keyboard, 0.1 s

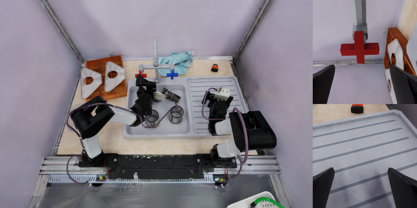R 319 760 467, 31 16 94, 95 -2 -31, 87. L -109 668 513, -1 2 100, -2 100 -2, 87. Camera 855, -3 87 49, 100 3 0

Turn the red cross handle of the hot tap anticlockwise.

L> r1 w3
